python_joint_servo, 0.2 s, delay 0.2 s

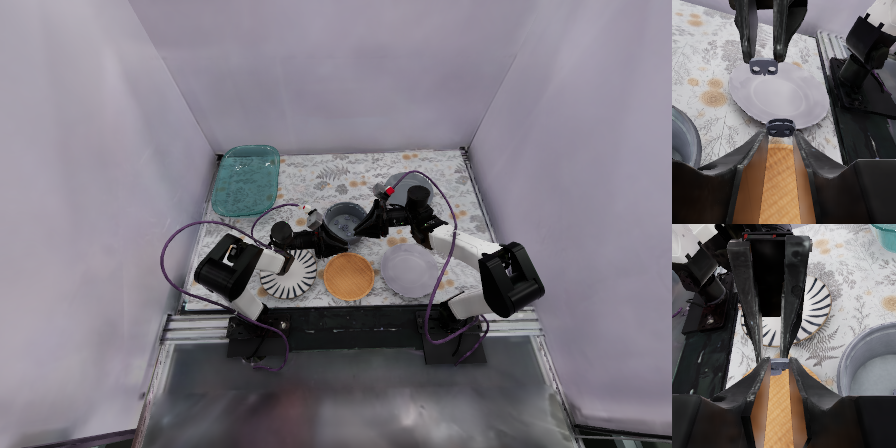R joints 25 81 41 29 -66 7, 236 -17 208, -3 100 -9, 96 0 -30, 15. L joints -27 92 22 79 62 -23, 211 21 158, 2 -100 6, -96 -1 27, 21. Camera -179 38 941, 51 1 -86, -2 -100 -2
right.servo_j([0.439, 1.417, 0.721, 0.508, -1.145, 0.130])
right.gripper.move(0.015)
left.servo_j([-0.479, 1.614, 0.383, 1.376, 1.081, -0.402])
left.gripper.move(0.021)

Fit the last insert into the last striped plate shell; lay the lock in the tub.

right.servo_j([0.456, 1.425, 0.718, 0.561, -1.146, 0.150])
right.gripper.move(0.000)
left.servo_j([-0.488, 1.577, 0.417, 1.360, 1.033, -0.396])
left.gripper.move(0.000)
